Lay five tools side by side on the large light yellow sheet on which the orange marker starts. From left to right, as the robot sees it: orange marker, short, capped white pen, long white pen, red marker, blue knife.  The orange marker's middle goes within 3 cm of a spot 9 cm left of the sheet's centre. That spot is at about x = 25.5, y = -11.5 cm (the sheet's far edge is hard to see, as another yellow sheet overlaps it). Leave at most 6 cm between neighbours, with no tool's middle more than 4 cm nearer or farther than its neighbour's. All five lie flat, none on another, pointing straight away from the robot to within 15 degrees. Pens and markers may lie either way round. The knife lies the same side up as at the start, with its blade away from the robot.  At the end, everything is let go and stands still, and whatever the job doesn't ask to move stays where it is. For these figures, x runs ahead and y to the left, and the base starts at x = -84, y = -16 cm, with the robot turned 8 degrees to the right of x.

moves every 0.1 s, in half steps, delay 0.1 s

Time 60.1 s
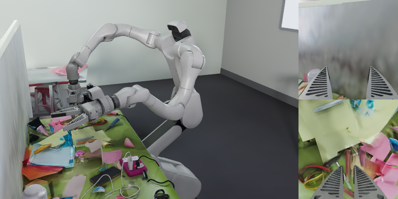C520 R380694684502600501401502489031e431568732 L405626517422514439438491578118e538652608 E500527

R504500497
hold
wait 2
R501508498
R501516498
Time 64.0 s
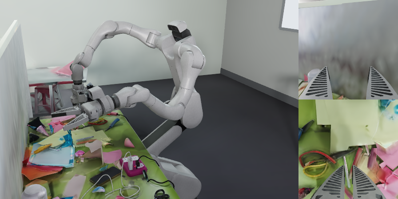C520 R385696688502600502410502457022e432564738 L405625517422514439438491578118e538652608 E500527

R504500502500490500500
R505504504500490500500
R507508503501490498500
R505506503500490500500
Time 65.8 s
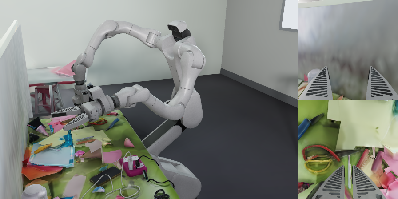C520 R387698690502600501416502446022e432564742 L405625517422514439438491578118e538652608 E500527

R498510499
R496510498
R497512496
R497512496
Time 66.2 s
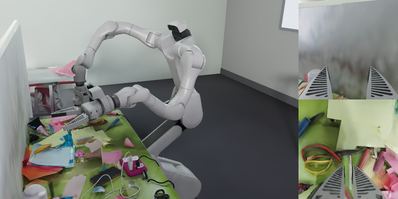C520 R387700690502600501416502446022e432565742 L405625517422514439438491578118e538652608 E500527

R497510496
R497510496
R497510496
R497510496
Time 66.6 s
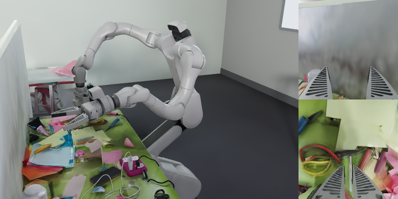C520 R387702691502600501416503446022e432567742 L405625517422514439438491578118e538652608 E500527

R495510496
R495510496
R498508495
R498504495
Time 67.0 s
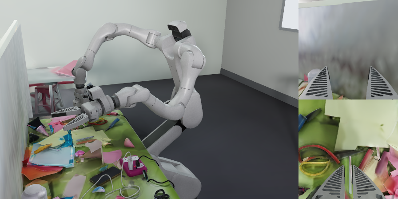C520 R387704690502600501416503446022e432568741 L405625517422514439438491578118e538652608 E500527

R497502496
R497500496
R497500496
R497500496
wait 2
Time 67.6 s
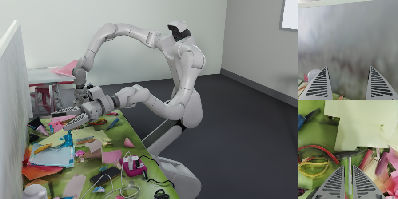C520 R387704690502600501416502446022e432568741 L405625517422514439438491578118e538652608 E500527

hold
R500502500500498500478
R500502500500498500478
R500500500501500498495
R500500500501500498495
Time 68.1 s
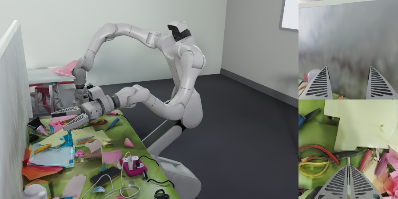C520 R387704690502600501416502446005e432568741 L405625517422514439438491578118e538652608 E500527

R500502500500500500495
R503476499
R500448500
R497434496500494500495
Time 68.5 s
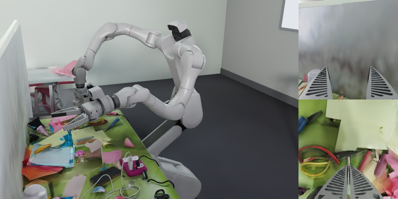C520 R387701689502600501417502445005e432566741 L405625517422514439438491578118e538652608 E500527

R500434491502486501495
R502444481502474501495
R505454476500466500495
R509462471500464500495
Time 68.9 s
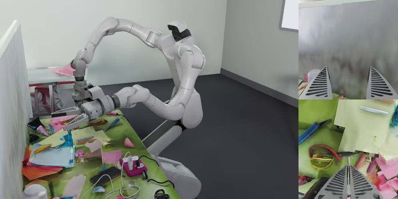C520 R388689685502600501425502434005e433559742 L405625517422514439438491578118e538652608 E500527

R511466468500464500495
R514472462500464500495
R512474457500464500495
R512480457502464501495
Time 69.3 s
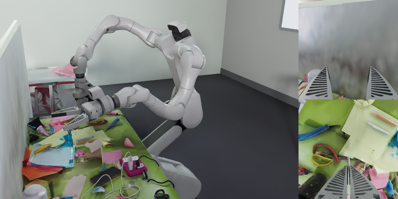C520 R391683678501600502444502417005e434556739 L405625517422514439438491578118e538652608 E500527

R512484455502464501495
R517492455500464500495e494514475
R517498455500464500495e494518475
R517506459501464498495
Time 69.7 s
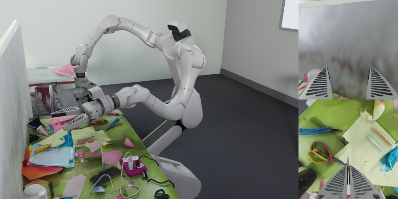C520 R394680667500600502468501405005e434557734 L405625517422514439438491578118e538652608 E500527

R518508458503464499495
R518512458503464499495
R518516458501464498495
R516522461501464498495
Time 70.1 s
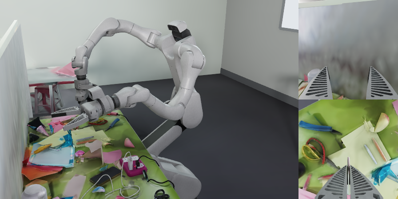C520 R397681657500600502494502400005e433561727 L405625517422514439438491578118e538652608 E500527

R517526459500464500495
R516532461500464500495
R514536465501464498495
R513542473501464498495
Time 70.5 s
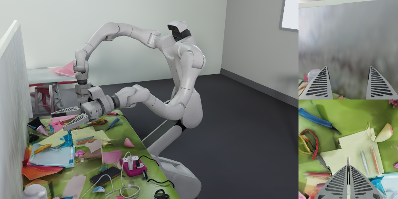C520 R400686648499600502520502402005e434567719 L405625517422514439438491578118e538652608 E500527

R513548477501464498495
R510530487501478498495
R508528493501486498495
R501530494502486501495
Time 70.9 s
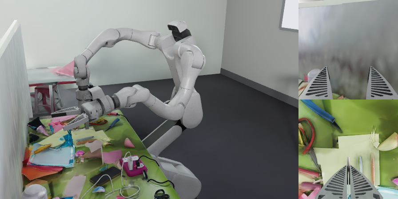C520 R403693644499600502539502408005e435576713 L405625517422514439438491578118e538652608 E500527

R504528495500490500495
R504524495
R501520498
R498518499
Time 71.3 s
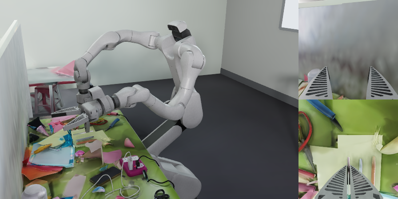C520 R404698643499600502545502410005e435579711 L405625517422514439438491578118e538652608 E500527

R494512499
R493510501
R496512500
R496512500
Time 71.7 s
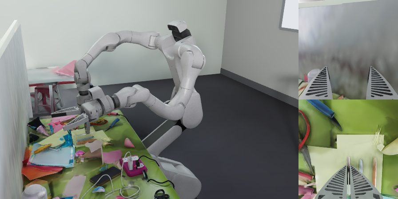C520 R404700643499600502545502411005e435581711 L405625517422514439438491578118e538652608 E500527

R493512501
R493512501
R495510502
R495506502
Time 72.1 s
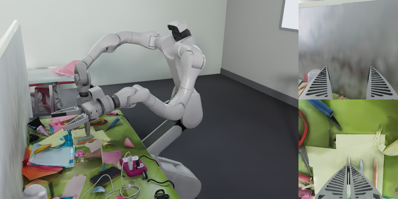C520 R404702643499600501545501411005e436583710 L405625517422514439438491578118e538652608 E500527

R492504503
R494504504
R494502504
R495502502
R497502501
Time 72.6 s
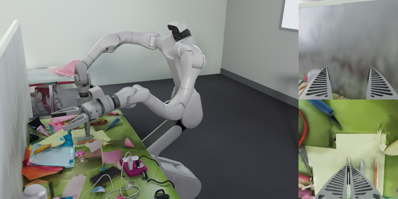C520 R403702643499600502544502410005e436583710 L405625517422514439438491578118e538652608 E500527

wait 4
R498500499502500501524
R498500499502500501524
R500474500500500500517
R501450503
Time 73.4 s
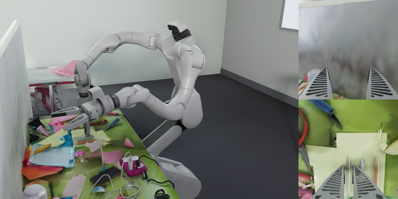C520 R403702643499600502545503411025e436582710 L405625517422514439438491578118e538652608 E500527

R490436506499510502500
R487438509499520502500
R481446517498530504500
R479454521500538504500
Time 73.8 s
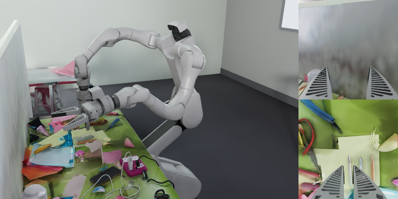C520 R403691645499600502536502407026e434573714 L405625517422514439438491578118e538652608 E500527

R476460526500540504500
R476464528500540504500
R474470532500540504500
R473474534500540504500
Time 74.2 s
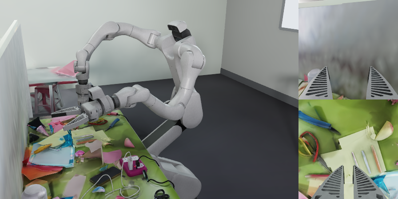C520 R399685651498600502508502400026e434564722 L405625517422514439438491578118e538652608 E500527

R473478538500540504500
R473480538500540504500
R475484539500540504500
R475488539500540504500
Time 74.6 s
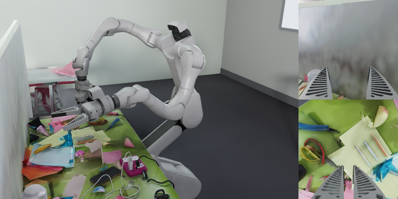C520 R395681660496600503479502402026e434559728 L405625517422514439438491578118e538652608 E500527

R475492539501540503500
R475494539501540503500
R476500542503540504500
R475502539503538504500
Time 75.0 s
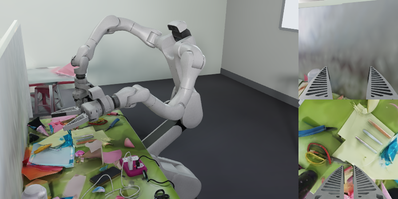C520 R390681669495600505452502412026e434557732 L405625517422514439438491578118e538652608 E500527

R476506537503538504500
R477508535501540503500
R478514536501540503500
R479518539504540502500
